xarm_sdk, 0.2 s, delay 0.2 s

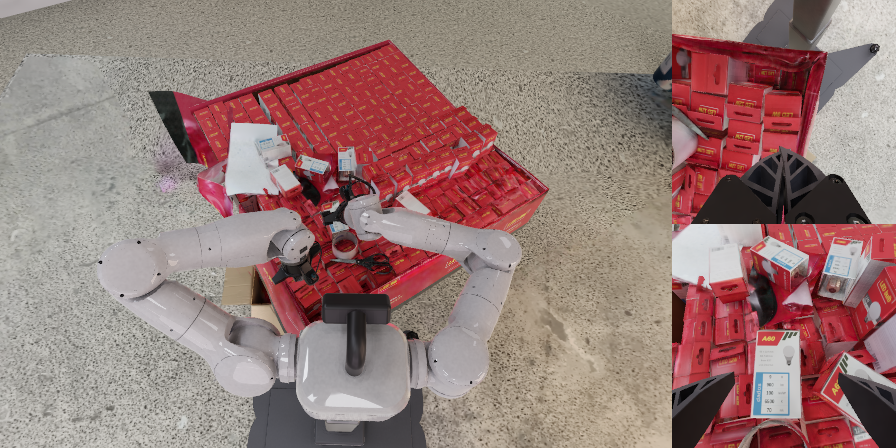R 473 24 126, 56 24 -79, 37 -93 -2, 89. L 252 135 138, 1 -4 -100, -67 74 -4, 0. Camera -170 42 1169, 50 0 -87, 3 -100 2
right.set_servo_cartesian([472.9, 24.3, 125.9, -178.5, -37.3, 21.0])
right.set_gripper_position(844)
left.set_servo_cartesian([251.7, 135.4, 137.8, -178.0, -1.4, -137.8])
left.set_gripper_position(0)

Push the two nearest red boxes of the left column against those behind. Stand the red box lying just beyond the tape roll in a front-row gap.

right.set_servo_cartesian([475.0, 35.9, 120.8, -178.5, -37.0, 21.2])
right.set_gripper_position(843)
left.set_servo_cartesian([245.3, 125.8, 133.6, -179.1, -0.3, -140.5])
